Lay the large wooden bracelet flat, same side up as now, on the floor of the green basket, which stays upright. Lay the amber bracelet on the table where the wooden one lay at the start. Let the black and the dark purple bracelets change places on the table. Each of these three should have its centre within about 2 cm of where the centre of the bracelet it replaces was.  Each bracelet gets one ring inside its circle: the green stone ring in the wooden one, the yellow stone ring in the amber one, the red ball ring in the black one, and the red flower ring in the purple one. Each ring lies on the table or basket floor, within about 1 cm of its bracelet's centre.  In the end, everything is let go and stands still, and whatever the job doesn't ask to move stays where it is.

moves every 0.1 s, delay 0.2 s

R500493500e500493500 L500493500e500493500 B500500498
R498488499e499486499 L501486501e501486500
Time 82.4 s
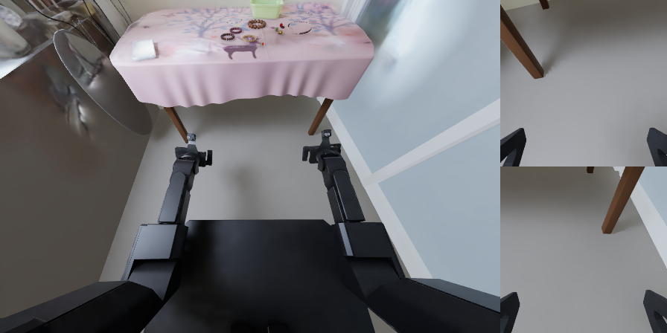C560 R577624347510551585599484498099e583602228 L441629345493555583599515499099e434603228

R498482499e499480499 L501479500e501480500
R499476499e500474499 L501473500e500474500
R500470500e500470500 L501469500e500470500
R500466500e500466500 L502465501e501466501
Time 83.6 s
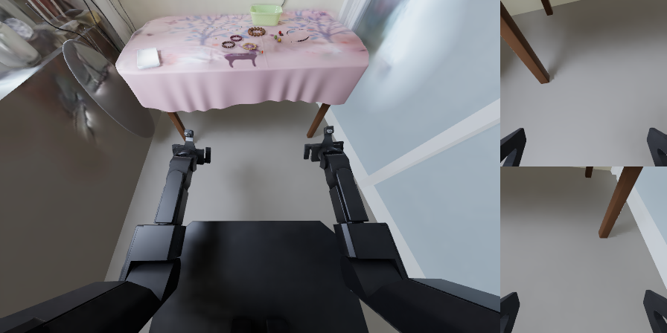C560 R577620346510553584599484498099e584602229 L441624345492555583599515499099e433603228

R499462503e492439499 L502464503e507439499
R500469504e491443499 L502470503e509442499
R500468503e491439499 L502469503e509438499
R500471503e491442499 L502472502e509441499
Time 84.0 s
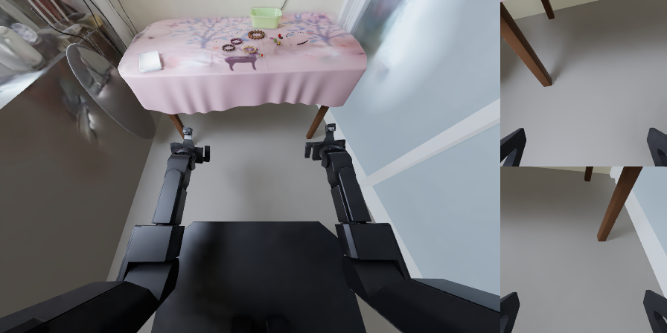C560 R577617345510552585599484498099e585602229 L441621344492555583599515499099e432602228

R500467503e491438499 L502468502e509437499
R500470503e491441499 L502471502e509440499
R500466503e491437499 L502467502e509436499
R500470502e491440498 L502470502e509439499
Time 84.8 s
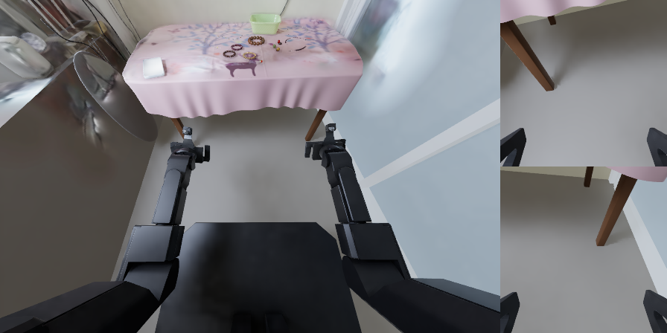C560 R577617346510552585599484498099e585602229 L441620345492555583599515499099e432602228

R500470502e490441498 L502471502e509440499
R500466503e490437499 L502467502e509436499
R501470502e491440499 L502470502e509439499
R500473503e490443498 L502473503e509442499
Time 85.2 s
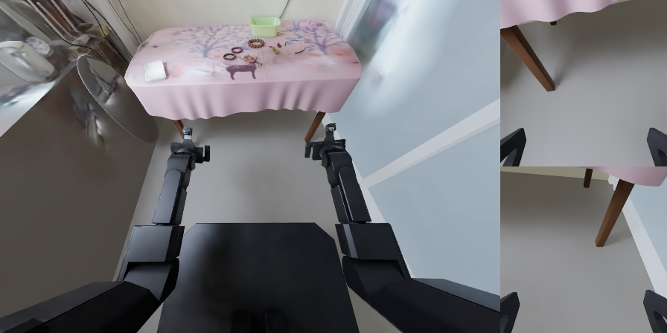C560 R577617346510552585599484498099e585602229 L441621344492555583599515499099e432602228

R500468503e490439498 L502469503e509438499
R500471502e491442498 L502473502e509441499
R500467502e490438498 L502468502e509437499
R500471502e491441498 L502471502e509440499
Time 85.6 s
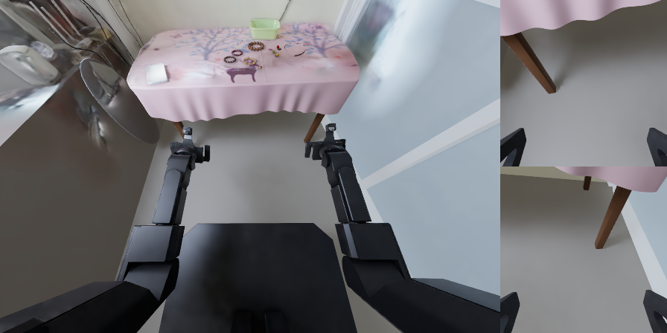C560 R577617346510552585599484498099e585602229 L441620345492555583599515499099e432602228

R500467502e490437498 L502467503e509436499
R500470502e490440498 L502471502e509439499
R500473503e490443498 L502474503e509442499
R500469503e491439498 L502470503e509438499
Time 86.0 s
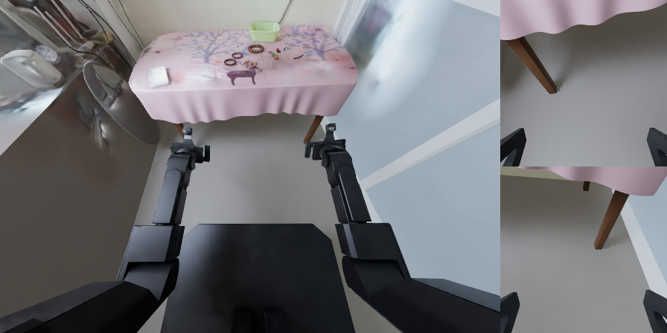C560 R577617345510552585599484498099e585602229 L441621344492555583599515499099e432602228

R500471502e491442498 L502473502e509441499
R500467502e490438498 L502468502e509437499
R500470502e490441498 L502471502e509440499
R501467503e490437498 L502467502e509436499
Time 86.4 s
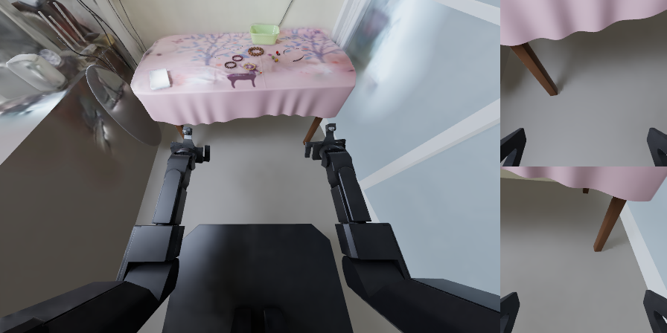C560 R577617346510552585599484498099e585602229 L441621345492555583599515499099e432602228

R500470502e491440498 L502470502e509439499
R500473503e490443498 L502473503e509442499
R500469503e490439498 L502470503e509438499
R500471502e491442498 L502473502e509441499
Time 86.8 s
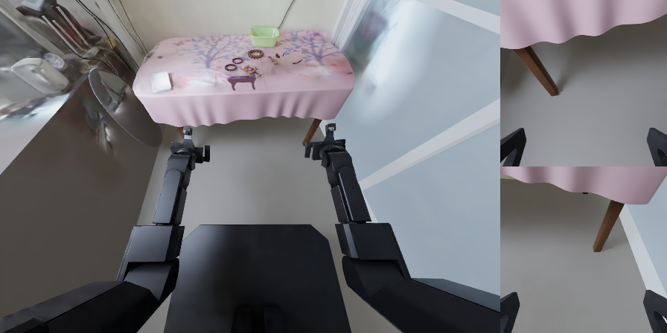C560 R577617346510552585599484498099e585602229 L441621344492555583599515499099e432602228

R500467502e490438498 L502468502e509437499
R500470502e491441498 L502471502e509440499
R500467503e490437498 L502467503e509436499
R500470502e490440498 L502471502e509439499
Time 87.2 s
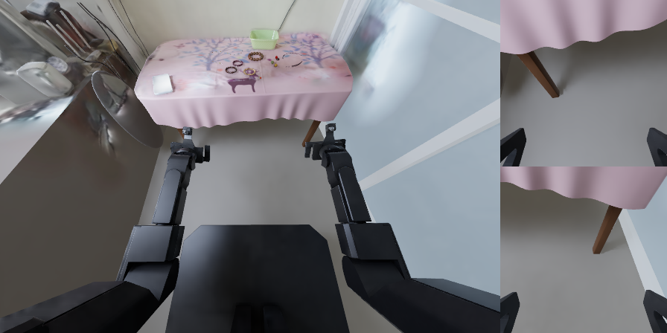C560 R577617346510552585599484498099e585602229 L441621344492555583599515499099e432602228

R500473503e490443498 L502473503e509442499
R501469503e491439498 L502469503e509438499
R500471502e491442498 L502473502e509441499
R500467502e491438498 L502468502e509437499
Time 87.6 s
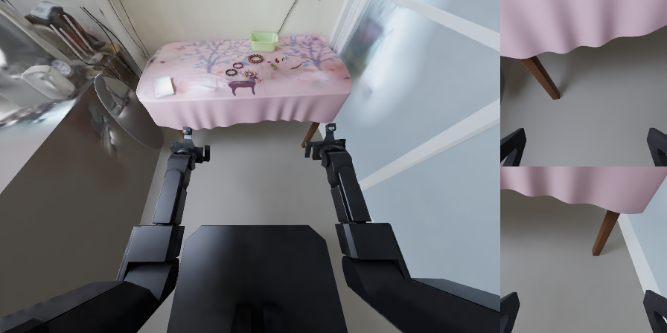C560 R577617346510552585599484498099e585602229 L441620345492555583599515499099e432602228

R500471502e491441498 L502471502e509440499
R500467502e490437498 L502467502e509436499
R500470502e490440498 L502471502e509439499
R500473503e490443498 L502473503e509442499
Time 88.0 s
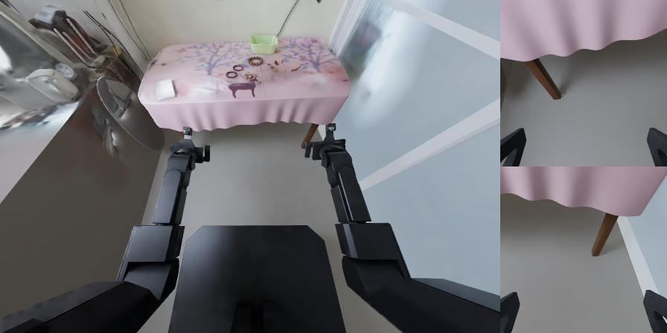C560 R577617346510552585599484498099e585602229 L441621344492555583599515499099e432602228

R501469503e490439498 L502470503e509438499
R500471502e491442498 L502473502e509441499
R500467502e490438498 L502468502e509437499
R500471502e490441498 L502471502e509440499
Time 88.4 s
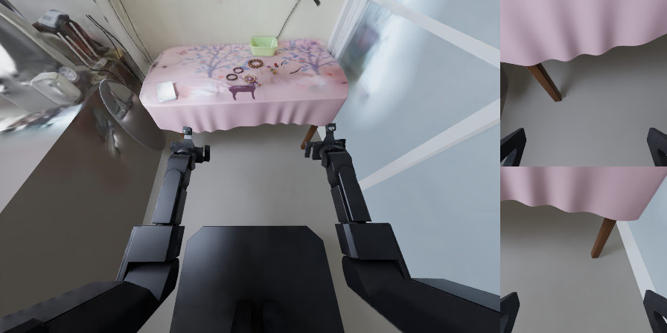C560 R577617346510552585599484498099e585602229 L441620345492555583599515499099e432602228

R501467503e490437498 L502468502e509436499
R501470502e491440498 L502471502e509439499
R501473503e490443498 L502473503e509442499
R501469502e490439498 L502470502e509438499
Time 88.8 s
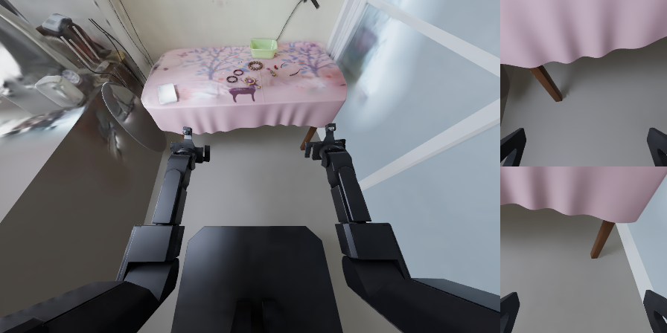C560 R577617346510552585599484498099e585602229 L441621344492555583599515499099e432602228

R500471502e491442498 L502472502e509441499
R500467502e490438498 L502468502e509437499
R500471502e490441498 L502472502e509440499
R501467502e490437498 L502468502e509436499
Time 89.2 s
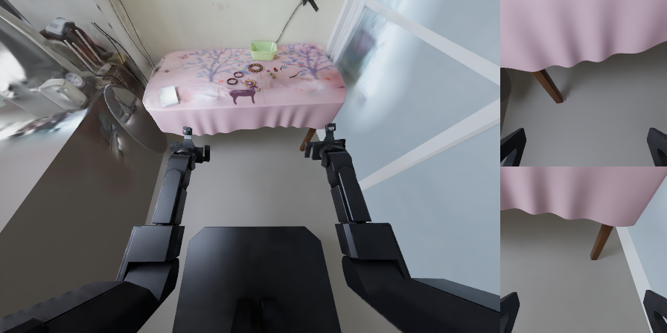C560 R577617346510552585599484498099e585602229 L441621345492555583599515499099e432602228

R500470502e490440498 L502471502e509439499
R500473503e490443498 L502473503e509442499
R500469503e490439498 L502470502e509438499
R500471502e491442498 L501473502e509441499
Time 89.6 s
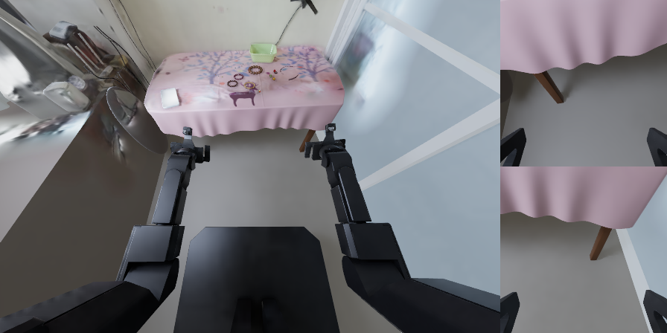C560 R577617346510552585599484498099e585602229 L441621344492555583599515499099e432602228

R500467502e491438498 L502469502e509437499
R500471502e490441498 L501471502e509440499
R500467502e490437498 L502467502e509436499
R501470502e491440498 L501471502e509439499
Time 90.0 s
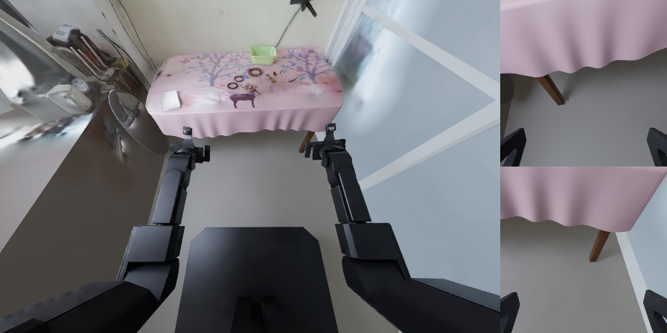C560 R577617346510552585599484498099e585602229 L441621345492555583599515499099e432602228

R501473503e490443498 L502473503e509442499
R501469503e490439498 L502470503e509438499
R500471502e491442498 L502473502e509441499
R500467502e490438498 L502468502e509437499
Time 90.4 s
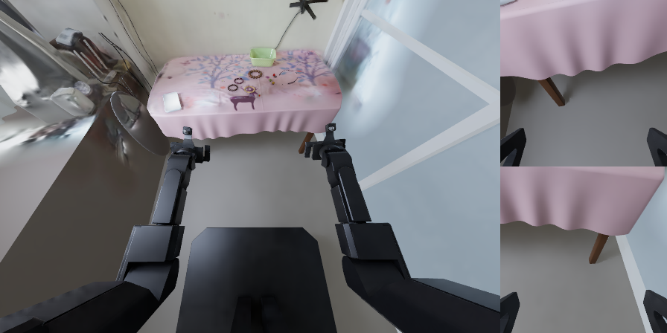C560 R577617346510552585599484498099e585602229 L441620345492555583599515499099e432602228

R500471502e490441498 L502472502e509440499
R501467502e490437498 L502467502e509436499
R500470502e490440498 L502471502e509439499
R500473503e490443498 L502473503e509442499
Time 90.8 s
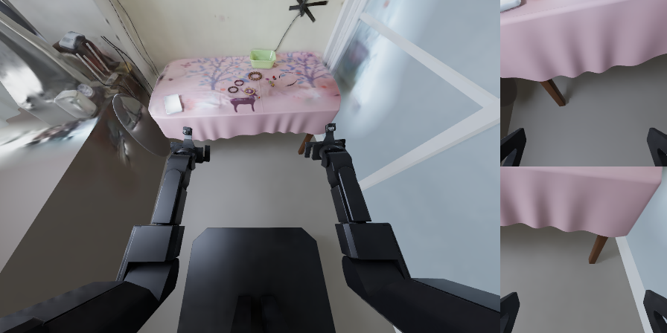C560 R577617346510552585599484498099e585602229 L441621344492555583599515499099e432602228

R501469503e490439498 L502470503e509438499
R501471502e491442498 L501473502e509441499
R500467502e490438498 L502469502e509437499
R500471502e490441498 L501472502e509440499
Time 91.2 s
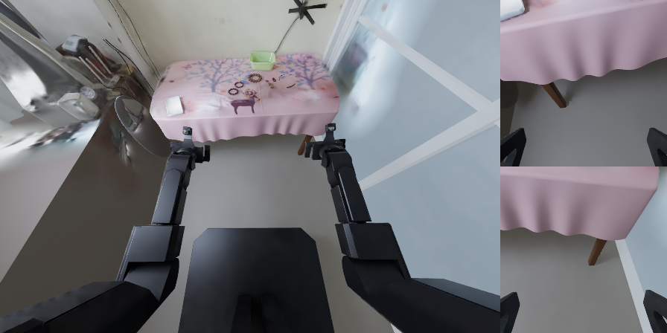C560 R577617346510552585599484498099e585602229 L441620345492555583599515499099e432602228

R500467502e490437498 L502467502e509436499
R501470502e490440498 L501471502e509439499
R501473503e490443498 L502474503e509442499
R501469503e490439498 L501470502e509438499
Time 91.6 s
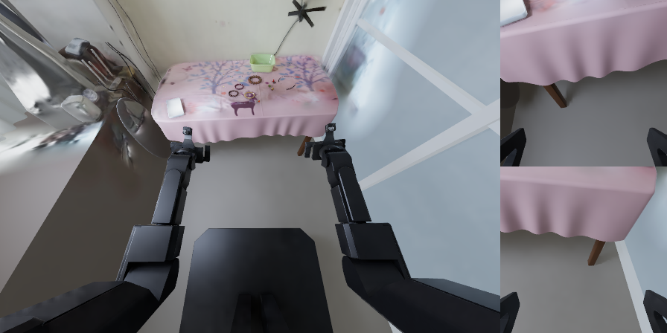C560 R577617346510552585599484498099e585602229 L441621344492555583599515499099e432602228

R500471502e491442498 L501473502e509441499
R500467502e490438498 L501468502e509437499
R500471502e490441498 L501471502e509440499
R500467502e490437498 L501467502e509436499
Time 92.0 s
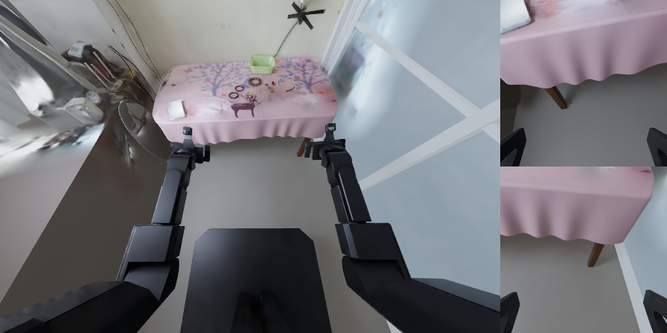C560 R577617346510552585599484498099e585602229 L441621345492555583599515499099e432602228

R500470502e490440498 L501470502e509439499
R501473503e490443498 L502473503e509442499
R501474503e490444498 L501475503e509443499
R500476502e491447498 L501478502e509446499
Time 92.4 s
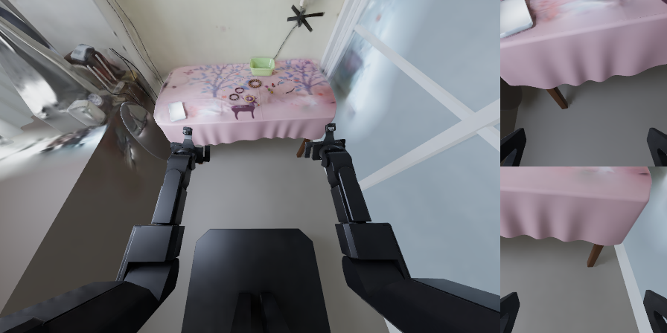C560 R577617346510552585599484498099e585602229 L441621344492555583599515499099e432602228

R500480502e491450498 L501480501e509449499
R501482501e491453498 L502481501e509452499
R500483501e491456498 L501482501e508455499
R498484500e492459499 L501483501e507458499
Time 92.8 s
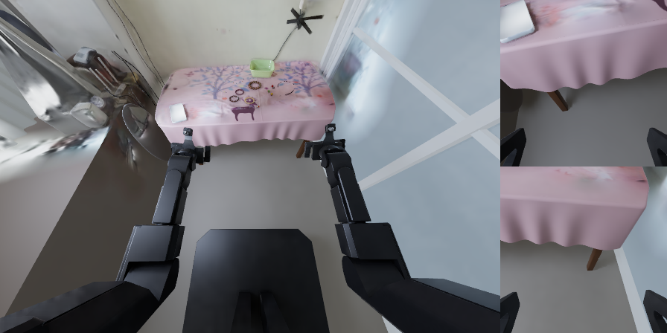C560 R577617346510551586599484499099e585602229 L441622345493554584599515499099e432602228

R499484500e492461499 L501483500e507461499
R500484500e494464499 L502483500e507464499
R500484500e494467499 L501483500e506467499
R500484500e495469499 L500484500e505469499
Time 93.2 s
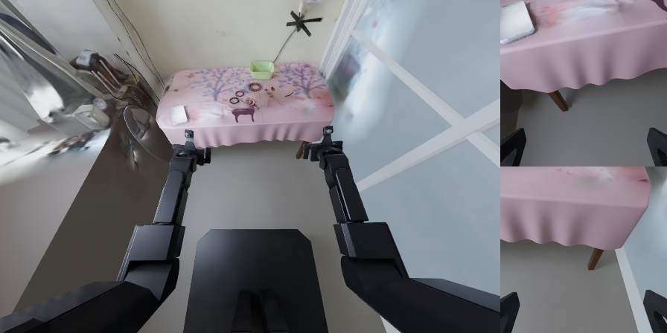C560 R576620346509551585599484499099e584602229 L441625345493555584599515498099e432603228

R500484499e497472499 L498483500e504472499
R500484499e497475499 L499483500e503475499
R500483500e498477499 L499483500e502477500
R500483500e499480500 L500484500e501480500
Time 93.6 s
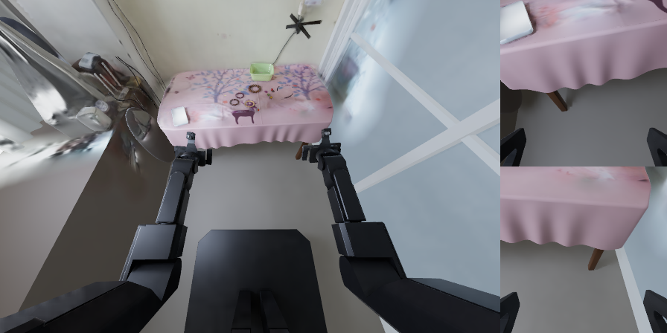C560 R576623347509551585599484499099e583602229 L441628345493555583599515498099e433603228

R500485500e500483500 L500485500e501483500
R500488500e500486500 L500488500e501486500
R500491500e500489500 L500491500e501489500
R500494500 L500494500
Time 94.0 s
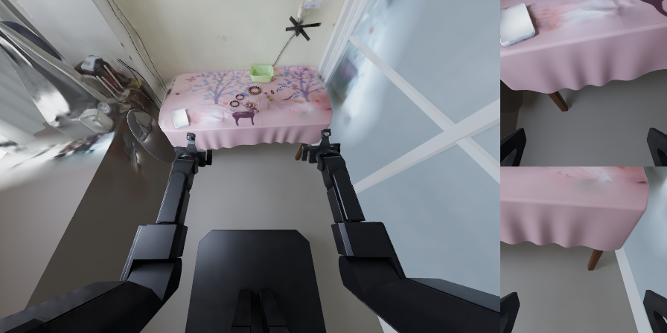C560 R576624346509551585599484499099e583602229 L441628345493555583599515498099e434603228

R499496500 L500496500
R499498500 L500497501
L500497501
R499498501 L500497501
